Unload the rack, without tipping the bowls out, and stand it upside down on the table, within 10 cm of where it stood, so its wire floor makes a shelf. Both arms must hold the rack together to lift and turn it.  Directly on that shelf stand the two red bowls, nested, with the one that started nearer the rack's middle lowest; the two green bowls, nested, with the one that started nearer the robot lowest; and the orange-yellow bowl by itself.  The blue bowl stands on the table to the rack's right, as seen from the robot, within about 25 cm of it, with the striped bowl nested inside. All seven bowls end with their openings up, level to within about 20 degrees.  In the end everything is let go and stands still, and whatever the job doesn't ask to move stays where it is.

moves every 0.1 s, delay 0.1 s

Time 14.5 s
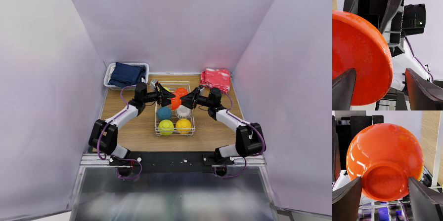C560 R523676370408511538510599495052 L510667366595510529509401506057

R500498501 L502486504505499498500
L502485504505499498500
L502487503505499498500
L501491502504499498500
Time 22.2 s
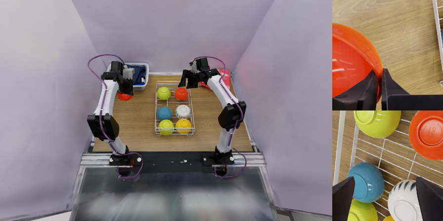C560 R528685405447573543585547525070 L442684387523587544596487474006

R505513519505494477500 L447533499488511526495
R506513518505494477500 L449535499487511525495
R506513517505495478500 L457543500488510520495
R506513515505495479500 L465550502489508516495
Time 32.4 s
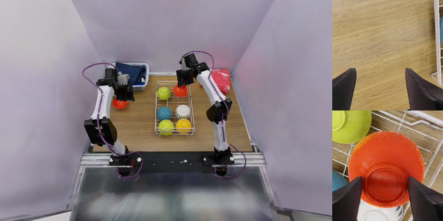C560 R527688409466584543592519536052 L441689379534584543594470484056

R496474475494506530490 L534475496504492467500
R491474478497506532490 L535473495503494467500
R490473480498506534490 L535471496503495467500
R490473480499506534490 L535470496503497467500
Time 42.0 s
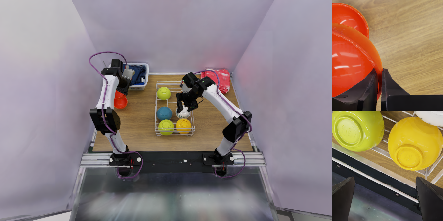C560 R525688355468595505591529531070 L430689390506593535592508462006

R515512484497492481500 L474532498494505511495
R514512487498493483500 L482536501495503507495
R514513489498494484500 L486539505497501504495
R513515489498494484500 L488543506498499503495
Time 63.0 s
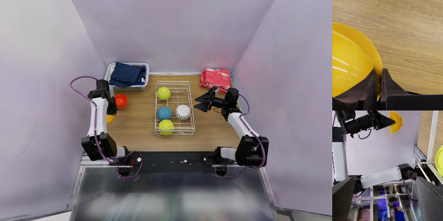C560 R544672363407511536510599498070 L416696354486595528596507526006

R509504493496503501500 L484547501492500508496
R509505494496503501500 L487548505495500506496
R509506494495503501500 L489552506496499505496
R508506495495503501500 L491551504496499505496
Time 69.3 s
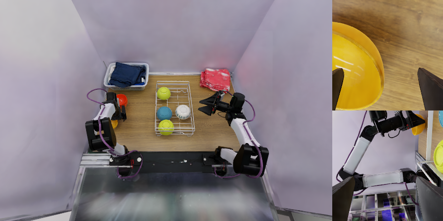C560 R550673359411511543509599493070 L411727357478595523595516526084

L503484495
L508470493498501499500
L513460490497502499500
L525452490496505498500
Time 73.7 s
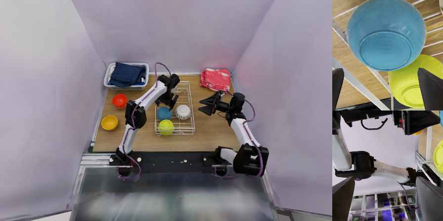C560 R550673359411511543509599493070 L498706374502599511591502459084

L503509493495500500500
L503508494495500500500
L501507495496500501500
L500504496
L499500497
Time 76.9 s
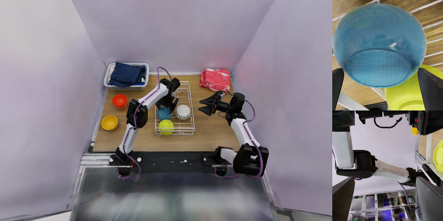C560 R550673359411511543509599493070 L498714372501600506591501459084

L500502503
L500502502
hold
hold
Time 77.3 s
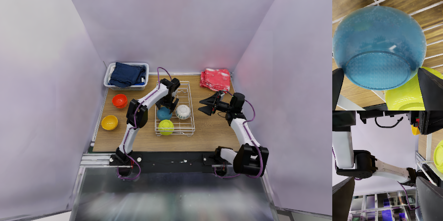C560 R550673359411511543509599493070 L499715372502600506591501459084

hold
hold
hold
R500500500500500500486 L499500501501501499460
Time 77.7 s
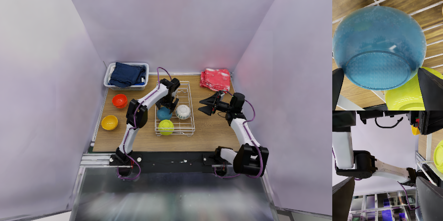C560 R550673359411511543509599493070 L499715372502600506591501459084

R500500500500500500486 L498500502500501499460
R500500500500500500490 L499501502500501500460
L498506501498500501460
L498506500498500501460
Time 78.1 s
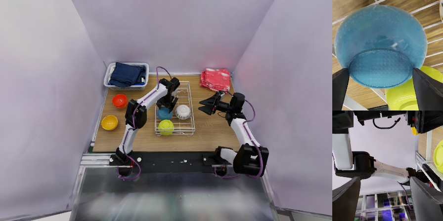C560 R550673359411511543509599493057 L499713373503600509591501458072

L498506500498500501460
L498505500
L498503500
L499500500
L499496501
L501488502
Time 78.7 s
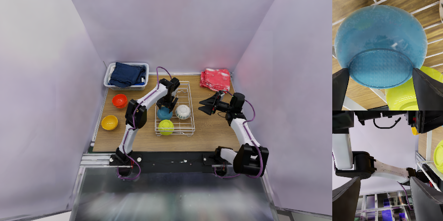C560 R550673359411511543509599493057 L499714373503600509591501458072

L502481503500499500490
L502472502501499499490
L500467499502499498490
L498460496504499496490
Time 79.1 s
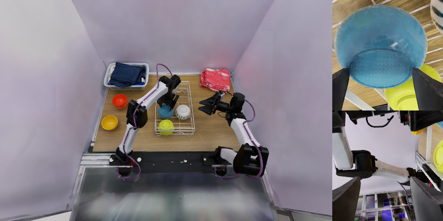C560 R550673359411511543509599493057 L500708375506599511591500458072

L496457493505498494490
L495464493504498495490
L495455494505496491490
L495450495505493487490
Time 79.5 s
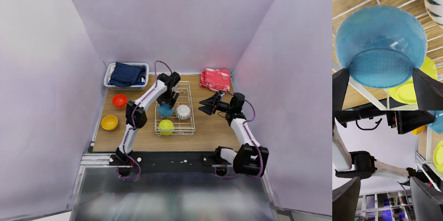C560 R550673359411511543509599493057 L500701374508599513591498458072

L495453497502489483490
L495457498498485480490
L497464497496484478490
L499471495494483477490
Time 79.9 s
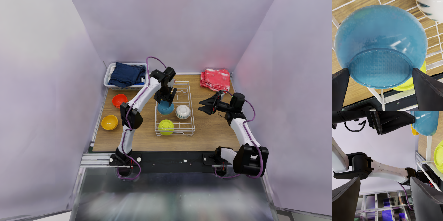C560 R550673359411511543509599493057 L498692374519597515593487466072

L501476492495484475490
L504476493497485472490
L506474496501485470490
L509472499504486468490
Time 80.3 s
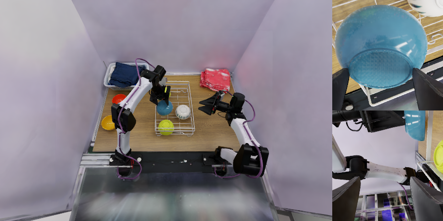C560 R550673359411511543509599493057 L493689371537592511592465485072

L511472502505487467490
L512472503505488467490
L512472505505489466490
L512473504505491466490
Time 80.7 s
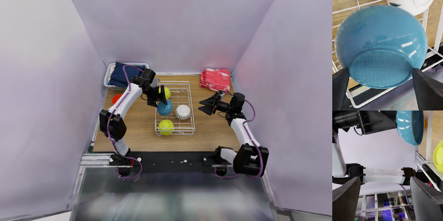C560 R550673359411511543509599493057 L492687368554582517584446496072

L512472504505492465490
L513469504506494465490
R496498502500498501500 L513467504506495465490
R493496505500495501500 L513466503506497465490
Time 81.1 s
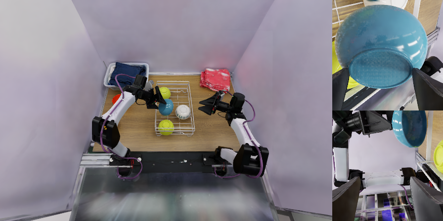C560 R550673359411511543509599493057 L492687367572566523567426505072

R484492512501490502500 L512466503506499465490
R476485517502486502500 L512465502507500465490
R468475521506482503500 L511464502507502468490
R465469521508479504500 L510463502508503470490
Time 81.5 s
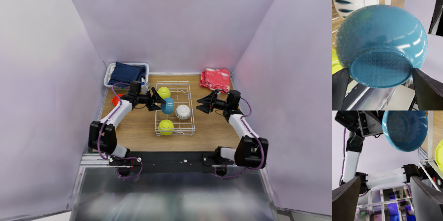C560 R546674364408512536508599487057 L493686366585545528544411509072

R471472516508482504500 L509463502508504476490
R468474511507484504500 L506465501508504479490
R464475507506485504500 L505468499507505481490
R466476504506487504500 L504474499507504484490
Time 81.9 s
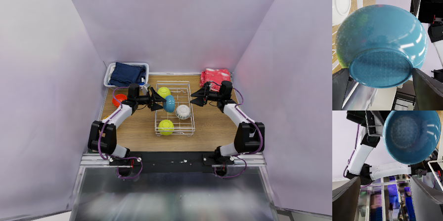C560 R536670370403509521507599490057 L496682367592526528525403507072

R462478502506490503500 L503479499505504487490
R461481499505493503500 L502482500505504490490
R465482500505496502500 L502486500504503493490
R464483501506498502500 L501491500502502495490
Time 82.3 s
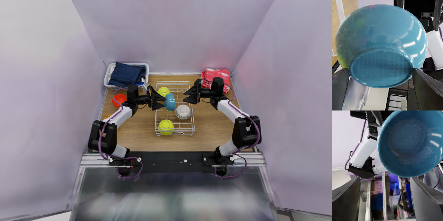C560 R524667370401507510506599492057 L496678367595515527515401503072

R469485504505501501500 L500494500501502496490
R471486504505502501500 L500496501501502497490
R477487505505502501500 L500497501501502498490
R480487505505502501500 L500498501
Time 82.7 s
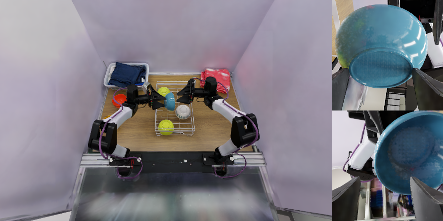C560 R514666368401507508506599492057 L497676367596512526512401502072

R483488506505503502500 L500498501
R484487505505502502500 L500497500
R484488504505502502500 L500498501
R486488504505501502500
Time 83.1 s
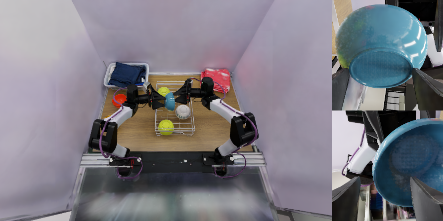C560 R510666368401507508506599492057 L497676367596511524511401502072

R489487504506501502500
R490486504506501502500
R489485504506501502500
R488486503506501502500
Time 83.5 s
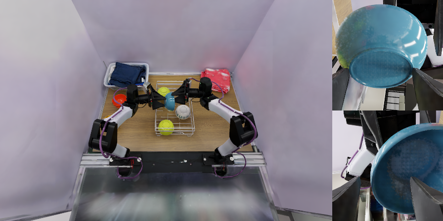C560 R508666369401507509507599492057 L497676367596511525511401502072

R490486503505501502500
R493488503505501502500
R495488504505501502500
R496487504505500502500
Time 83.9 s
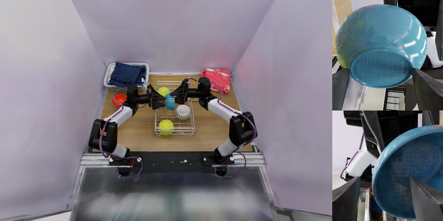C560 R506666368401508509507599492057 L497676367596511524511401502072

R496487503505500502500
R496487503505500502500
R497489502505500502500
R497493501504500501500
R499497501
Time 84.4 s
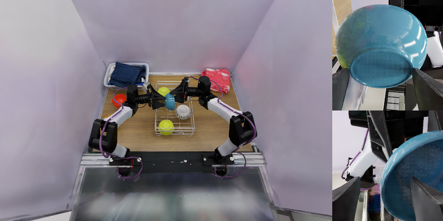C560 R505663369401506509505600496057 L497676367596511525511401502072

hold
hold
hold
R501501499500500500460
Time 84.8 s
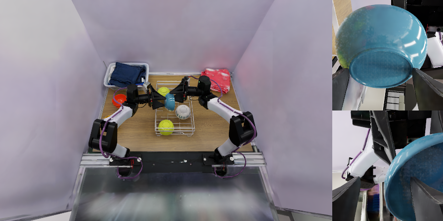C560 R505663369401505509505600496057 L497676367596511524511401502072

R502501497500500500460
R502500497500500500460
R502501497500500500482
R502501497500500500488
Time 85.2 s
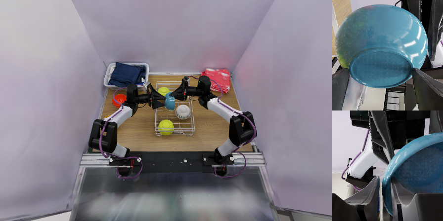C560 R505663369401505510505600496008 L497675367596511525511401500072

R502501496500500500493 L500504498
R502501497501500500493 L500503498
R502501496501500500493 L500503499
R502501496 L500503498
R502501496 L500503499
R502501496 L500503499
R502501497 L500503499
R502501497 L500503499
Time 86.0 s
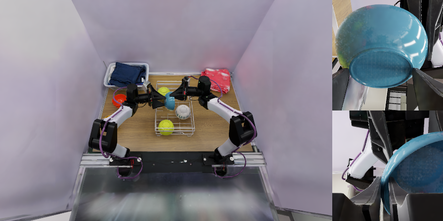C560 R505663369401505510505600496008 L497675367596511524511401500072

R501500497 L500503499
R501500497 L500502500
R500499498
R500498498
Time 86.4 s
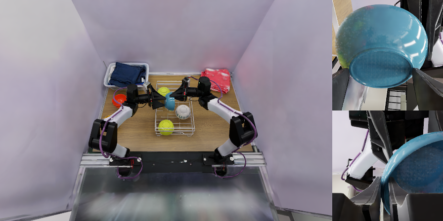C560 R505663369401506511505600496008 L497676367596511524511401500072

R500498498
R500498499
R501498499
R500498499
R500498498
R500498498 L500500500499499500514
R500498499 L500500500499499500514
R500498499 L500500500499499500513
hold
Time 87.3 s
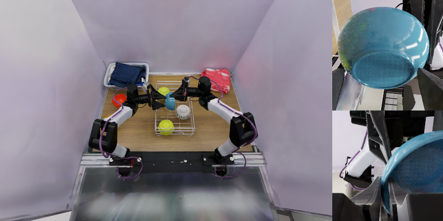C560 R505663368401505510505600499008 L497676367596512525511401505084

R499501503496501500493 L500498499505501500500
R499502504496501500493 L500498498505501500500
R499502503496501500493 L500498498505501500500
R499502503496501500493 L500498499505501500500
R499502503497501500493 L500497499505501500500
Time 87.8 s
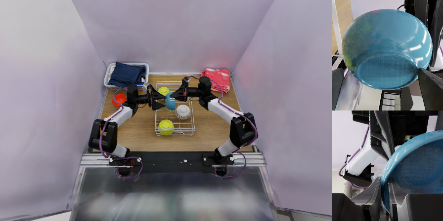C560 R505662368401505509505600499008 L497677367596512526511401506085

R505502505 L498497499504501500500
R512502507 L496498498
R522503510499502498493 L493499498
R532505515500504497493 L489499497501501501500
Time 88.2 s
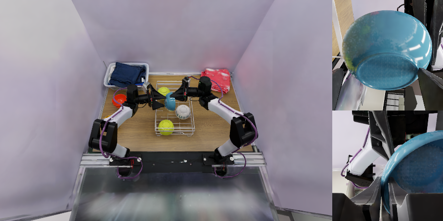C560 R506662368401505509505600497008 L496676367596511526511401502085

R538507518500506492493 L487499496500502503500
R539507517503508489493 L486499493499503505500
R536506516504509485493 L490500491498504508500
R534504516507510482493 L493499491499504510500
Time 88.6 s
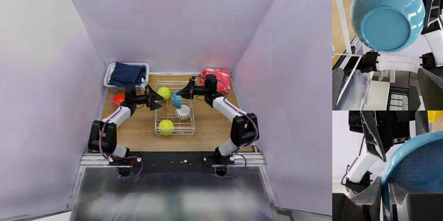C560 R517666375402513517511599493008 L493678367595515526515401502085

R532507518507511478493 L497498490499505512500
R532512520506512475493 L499500488499505514500
R533518521504512472493 L501503487498505516500
R533524523502512471493 L504506486497505518500
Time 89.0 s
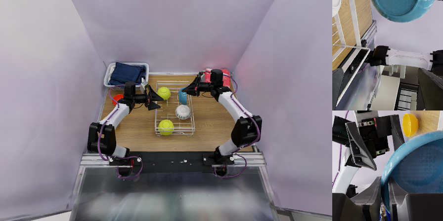C560 R526666381408528529528596497008 L491678365594525523525403500085

R534530524500510469493 L505508485497505520500
R535536525498509468493 L506510483496506522500
R536537524497508468493 L505513484495506523500
R537535522497507467493 L504517485494506525500
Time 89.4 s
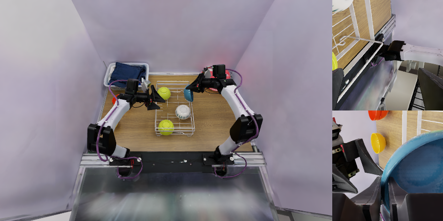C560 R533670389422549539552586495008 L493677362590540520541409496085

R538533521497505467493 L503520485494506525500
R539531521497503467493 L502519484494506526500
R539532520496502467493 L501517484495507526500
R540533518495501467493 L501515484495507525500
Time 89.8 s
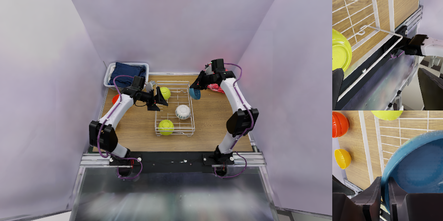C560 R541676397441569542573568491008 L495681359580559514560420493085

R541533516494500466493 L500515484495508525500
R541532514494498466493 L500516484495508525500
R541531512493497466493 L500515484495508525500
R541531510492496466493 L499514484496508525500
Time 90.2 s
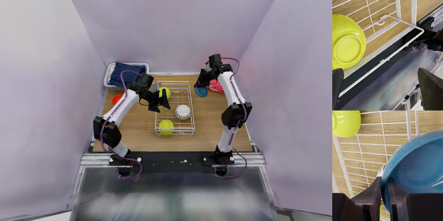C560 R552685405466585541590541488008 L498684356564576506576437487085

R543531510492495467493 L498513484496508525500
R543531509492494466493 L497512484497508525500
R543532507492494467493 L497512484497509525500
R542533507492493468493 L497512484497509526500
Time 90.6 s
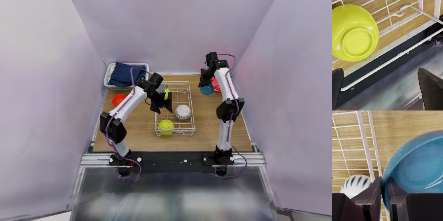C560 R561691411486592537598519489008 L499686353550587502585451480085

R536538506492494472493 L496511484499509524500
R531542507492494477493 L495511484500509523500
R523536504493495482493 L493509486500506518500
R517540505493496487493 L494509489500505516500
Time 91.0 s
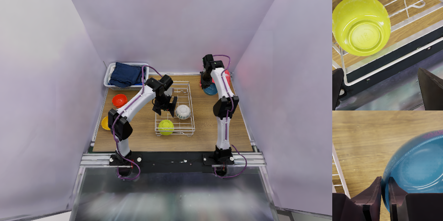C560 R569702414506595531600496493008 L501689350531595499590471468085

R513547506493497490493 L495511491500505515500
R510554507493497491493 L497513491500505515500
R508557506494497493493 L498517491499505515500
R507553505495498494493 L498517492498504513500
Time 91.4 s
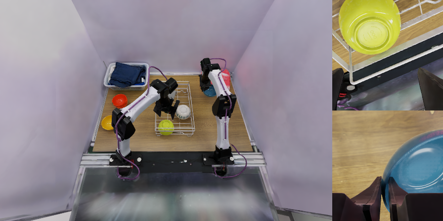C560 R571712416510596528599491495008 L501692348522598500591480463085

R507544505497498495493 L497516494498503512500
R507533506499498495493 L496513495498502510500
R507529504499498495493 L496514494497502510500
R507527501498498495493 L496515494497502509500
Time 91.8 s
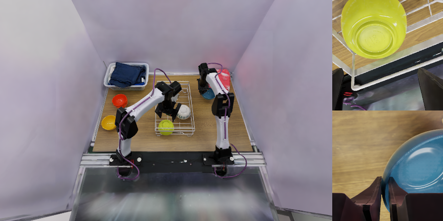C560 R571723417511596526599490496008 L502696347515599499591486460085

R507526499497498495493 L496516493496501509500
R507525498497498495493 L496516493496501509500
R507523496497498495493 L496514493496500508500
R507521495496499495493 L496515493496500507500
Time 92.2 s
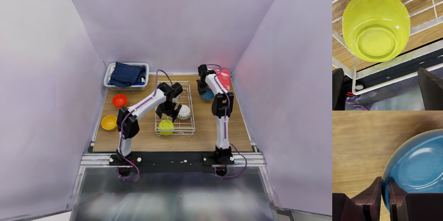C560 R570727418510596528599491496008 L502699347511599498590489459085

R508518495496499495493 L496515494496500507500
R507515496497499495493 L496516494496500507500
R507515496497499495494 L497515495496500506500
R507515494496499495494 L497512495496500506500
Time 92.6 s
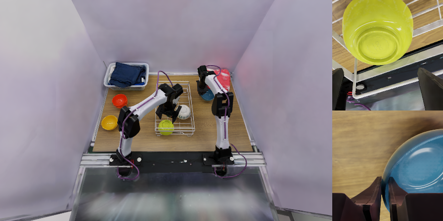C560 R570728419510595528599491496008 L502701347509600497591491459085

R508514493496499495493 L497509495497500505500
R508514493495499495494 L498507495497500505500
R508513493495499495494 L497506495497500505500
R508513493495499495494 L497506495497500505500
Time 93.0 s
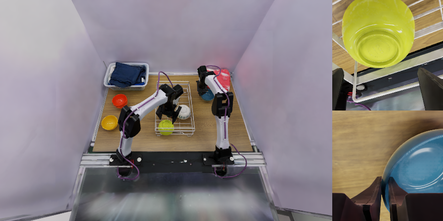C560 R571729419511595528599490496008 L502703347508600496591491458085

R507511493496498495494 L497505495497499504500
R505508493496499496494 L498502496498499503500
R503504494497499498494 L498499497
R502501497 L498498497
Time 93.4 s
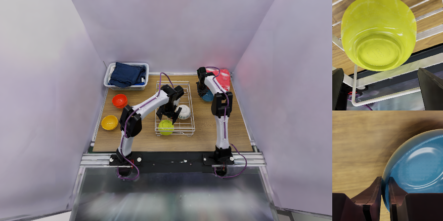C560 R572732418514596526599486497008 L502704347505600495590493458085

R501501497 L499498499
R500500498
hold
L502498501
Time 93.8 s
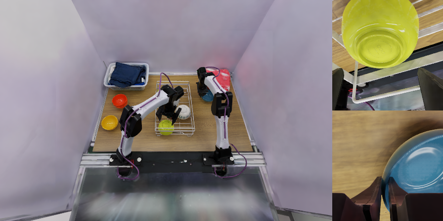C560 R572732418514596525599486497008 L501704346504600494591494458085

L502499501
L501499501
hold
hold
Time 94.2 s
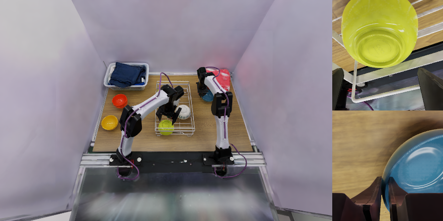C560 R572732417514596525599486498008 L501704346504600494591494459085

hold
hold
hold
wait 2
R498500501501500500528 L501502501501500500493
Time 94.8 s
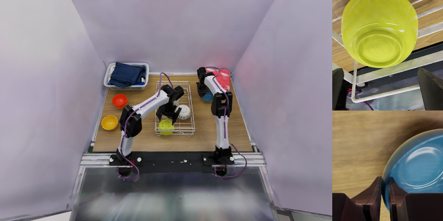C560 R573732417515596525599486498008 L501704346504600494591494459085

R498500501501500500528 L501503502501500500493
R499500501501500500524 L501506503501500500495
R500499502 L500509502
R500497503 L500512502
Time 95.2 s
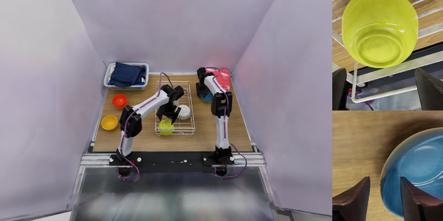C560 R573732416515596523599485498034 L501704346504600494591494459078

R499495502 L499515502
R499489501 L498517501
R499482501 L499517501
R498473499 L499516501
